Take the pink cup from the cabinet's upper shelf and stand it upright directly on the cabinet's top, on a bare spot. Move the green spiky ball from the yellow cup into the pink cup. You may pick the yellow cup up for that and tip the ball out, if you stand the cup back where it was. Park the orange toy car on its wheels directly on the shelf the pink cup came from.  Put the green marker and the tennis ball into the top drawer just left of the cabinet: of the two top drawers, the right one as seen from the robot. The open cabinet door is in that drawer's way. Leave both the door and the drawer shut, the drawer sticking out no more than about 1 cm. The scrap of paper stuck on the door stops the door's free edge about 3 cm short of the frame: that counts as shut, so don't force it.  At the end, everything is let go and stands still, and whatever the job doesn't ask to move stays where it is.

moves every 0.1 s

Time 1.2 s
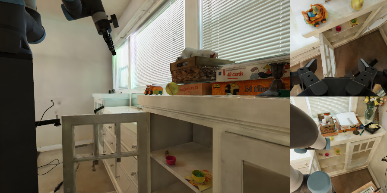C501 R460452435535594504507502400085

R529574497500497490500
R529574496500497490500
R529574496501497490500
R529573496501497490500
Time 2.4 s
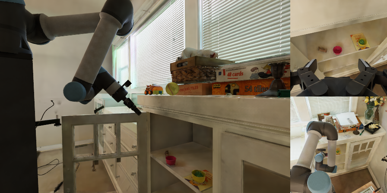C501 R491531431568571515521500402083

R518576493502495490493
R518576494503495490500
R524573498502496491500
R530571503502496492500
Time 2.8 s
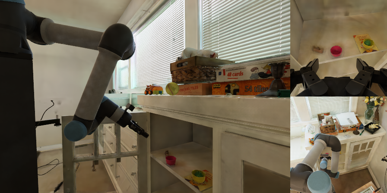C501 R500558430576561521526500404078

R539565510501497495500
R543561514501497496500
R543547517
R539538517
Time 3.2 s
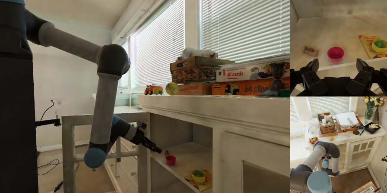C501 R516578434579557524529500404078

R529525515
R521519511
R508510506
R501506503
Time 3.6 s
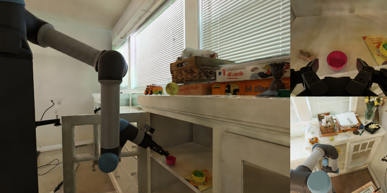C501 R524583438579557524529500404078

R496503501
R497503501
R497503500
R498502500
hold
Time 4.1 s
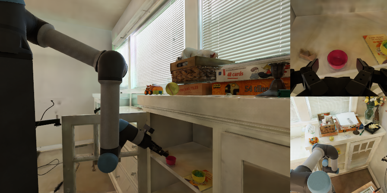C501 R523584438578557524529500404078

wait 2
R508511503
R516521505
R522525507
R522521507
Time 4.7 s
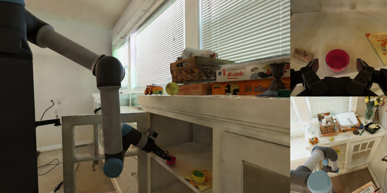C501 R528590440578558524529500404078

R521516507
R520514507
R512508504
R506503502
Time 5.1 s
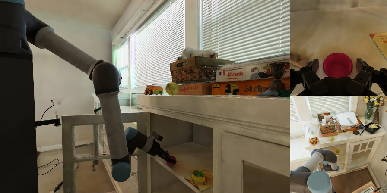C501 R534595442578558524529500404078

hold
hold
R501499500500500500460
R501500500500500500460
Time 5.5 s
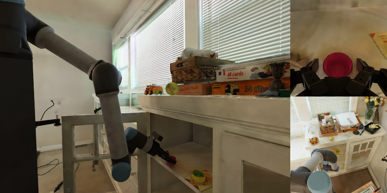C501 R534595442578558524529500404071

R501500500500500500460
R501499500501500500460
R500500500500500500460
R500500500500500500460
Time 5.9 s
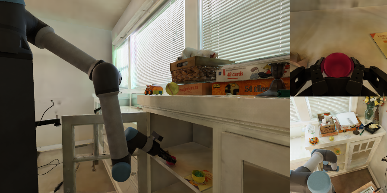C501 R534595442578558524529500404053

R501500499500500500460
hold
hold
hold
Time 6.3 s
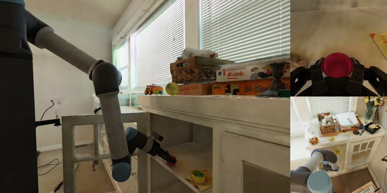C501 R535595442578558524529500404053

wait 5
R495488497
R489476493
R477463479
R470460467
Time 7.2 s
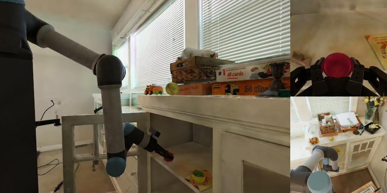C501 R529587437578558524529500404053

R462458454
R460459450
R462455448
R466451448
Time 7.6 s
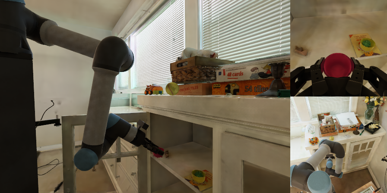C501 R514572419578558524529501404053

R478442452
R486436455
R500430461
R508428465500499499490
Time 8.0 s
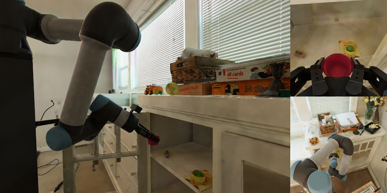C501 R509549404578558524529501404053

R516426470
R517426471
R518426472499499499490
R518426471
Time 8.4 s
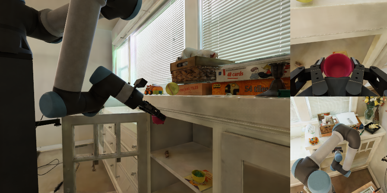C501 R515523393578558525530500405053

R518425472500498499490
R518426472
R523429476
R529433480
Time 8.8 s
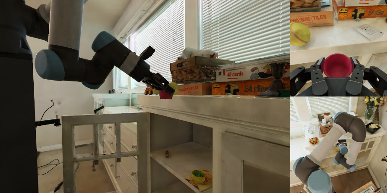C501 R522498384578557526532501405053

R540451494
R548466504499499500490
R556489519
R558499525
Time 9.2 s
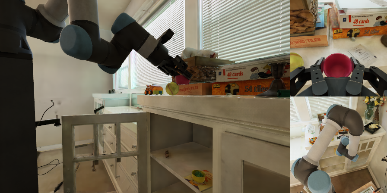C501 R540487385577558526532500405053

R549510526
R537514520
R521518512
R513520508
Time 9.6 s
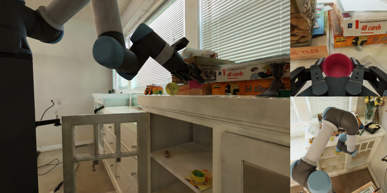C501 R552492392577558526532500405053

R505520504
R503519503
R501512502
R501505502
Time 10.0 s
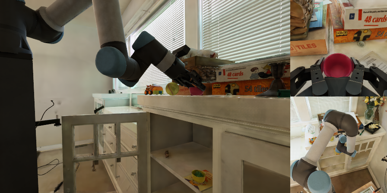C501 R553498392577558526532500405053

R500501502500500500530
R500500502500500500530
R500500502500500500530
R500500501500500500524
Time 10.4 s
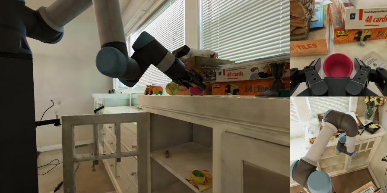C501 R553498393577558526532500405075

R500500501500500500513
hold
hold
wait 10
R493489497
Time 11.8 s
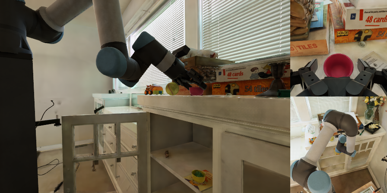C501 R553498393577558526532500405083

R487477495
R477464501500503500500
R473459508500506500500
R470464530501513501500
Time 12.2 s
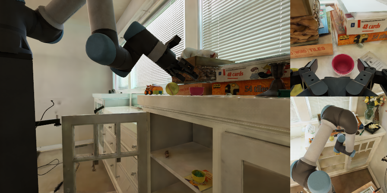C501 R545487394578558523527500404083

R471471546501518502500
R470479563501522503500
R469480565501523503500
R469483568501525503500
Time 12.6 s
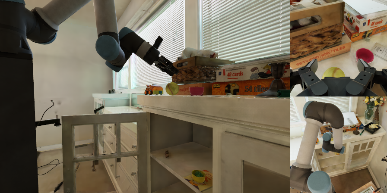C501 R533480416579561502501502400083

R469484568501526503500
R469488568501527504500
R469491569501527503500
R469495569501528503500
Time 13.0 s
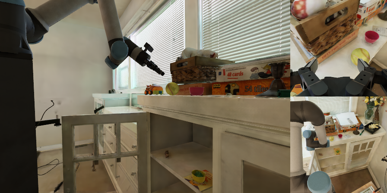C501 R522477441572565476467502406083

R469497569501528503500
R469499568502529503500
R470501569502529503500
R473501561502526503500
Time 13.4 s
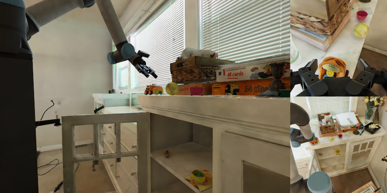C501 R510478465556569454435501424083

R477500553501522502500
R484499537501516501500
R489499528501512501500
R495499513501506501500
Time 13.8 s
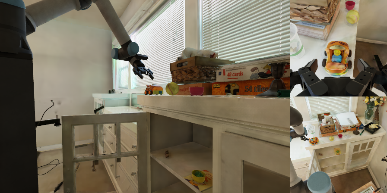C501 R504479478544570444421500438083

R498499506
hold
hold
R505511495500502500500
R511522489500504500500
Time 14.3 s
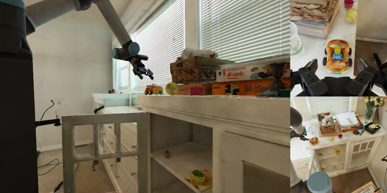C501 R504480478542571443420500440083

R515528484500505500500
R515526483500504500500
R513523483
R512522483
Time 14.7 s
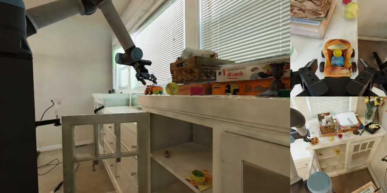C501 R509490473540571442418500443083

R511518484
R510517485
R506510490
R503505494
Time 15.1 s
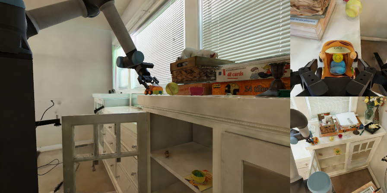C501 R512495469540571442418500443083

R501501497
R501501498
hold
hold
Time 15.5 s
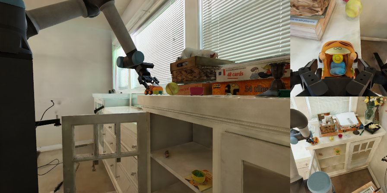C501 R512495469540571442418500443083

R500500499500501500460
R500500499500501500460
R500500500500500500460
R500500500500500500460
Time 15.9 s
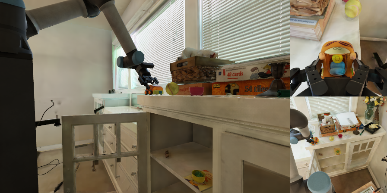C501 R512495468540571441417500444066

R500499501500500500460
R500499501500500500460
R500499501500500500460
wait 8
R497487498
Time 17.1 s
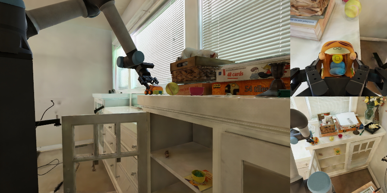C501 R512494468540571441417500444066

R493474495500498500490
R483466483500492500490
R476468473500486500490
R465478456500476500490
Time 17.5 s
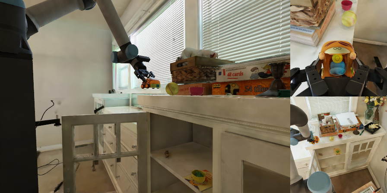C501 R506484462546571447425500434066

R459486446500470500490
R458501439500465500490
R474503459500477500490
R477510459500476500490
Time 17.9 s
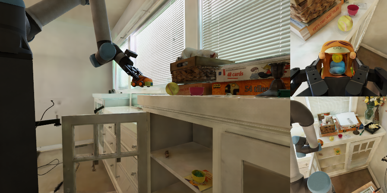C501 R493483445562571467453500412065

R482525456500473500490
R479544442499464501490
R493560452499467501490
R499566458499470501490
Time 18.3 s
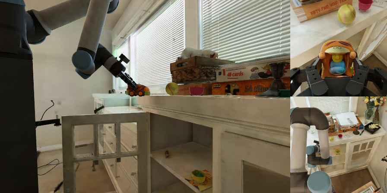C501 R489498428570571494491500400065

R504571466500475500490
R504572468500477500490
R504574475500481500490
R504575479500483500490
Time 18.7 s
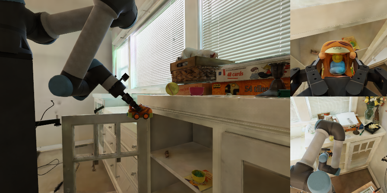C501 R491524417570570514519500402065

R504577487500487500490
R504577490500489501490
R506578496500492501490
R507577499500494501490
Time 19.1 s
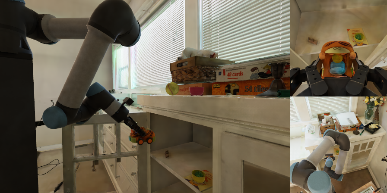C501 R494552414567571523532500405065

R517574506500495500490
R526570511500496500490
R542556521500497500490
R551545527500498501490
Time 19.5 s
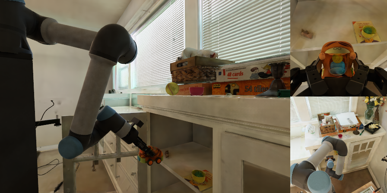C501 R506575419566570526537500407065

R560528533
R563519534
R562512534
R560511532
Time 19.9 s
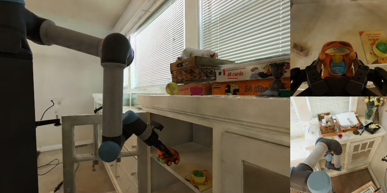C501 R529582431565571526537500407065

R548512526
R538512521
R524514514
R517515510
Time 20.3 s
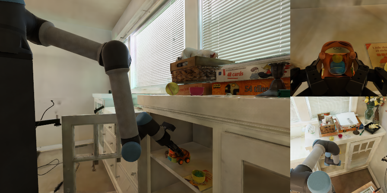C501 R543585439566571526537500407065

R510517507
R508517505
R503513503
R499507501
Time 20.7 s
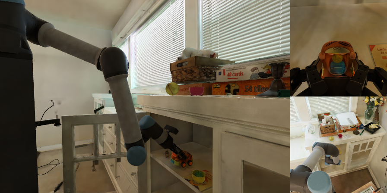C501 R547590440566571526537500407065

R497503500500500500520
R497503500500500500520
R498502500500500500520
R497502499500500500515
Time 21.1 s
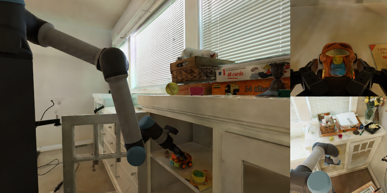C501 R546590440566571526537500407083

R498502499
R498502500
R499501500
hold
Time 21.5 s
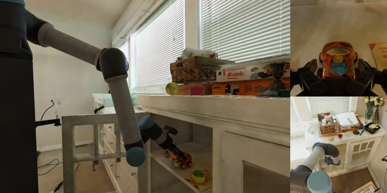C501 R546590440566571526537500407085

hold
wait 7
R489493495
R477485490
R463476481
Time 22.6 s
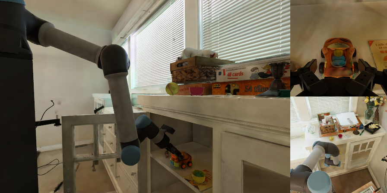C501 R540588438565571526537500407085

R460472477
R475477466501500497500
R493485458502501495500
R519497444503502493500
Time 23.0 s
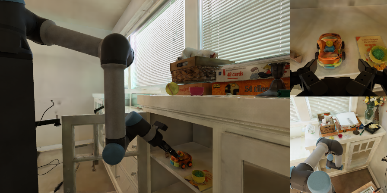C501 R533580425568568527537500407085

R529504436503503492500
R534507438503503492494
R529507445503503492494
R520506461502502495493
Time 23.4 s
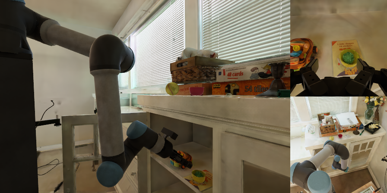C501 R544582404576559527533500406079

R515505470501501496500
R507503486
R503502494
R499502500
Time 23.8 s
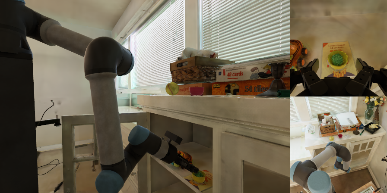C501 R547583399578557527533500405078

R499502500
R499502500
R499502501
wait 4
R506508502
R512516503
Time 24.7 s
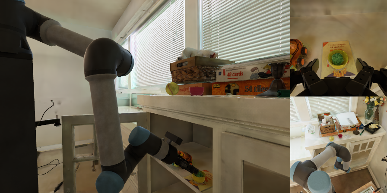C501 R548584399577558527533500406078

R517521505
R517520506
R517517507
R517515506
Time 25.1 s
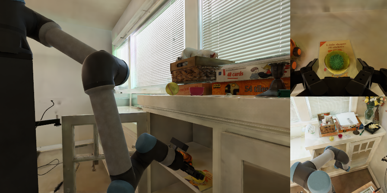C501 R554591401577557527533500406078

R515512506
R514511506
R508506504
R504503502
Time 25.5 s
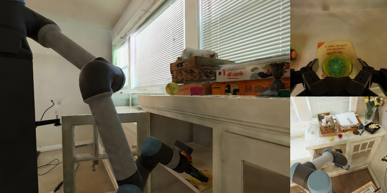C501 R558595403577558527533500406078

hold
hold
R500499500500500500460
R500499500500500500460
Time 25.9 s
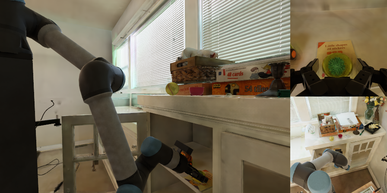C501 R558595403577558527533500406071

R500499500500500500460
R501498500500500500460
R501498500500500500460
R501499500500500500460
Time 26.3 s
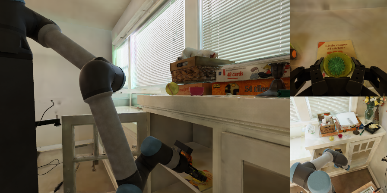C501 R558595403577558527533500406054

R501499500500500500460
hold
hold
hold
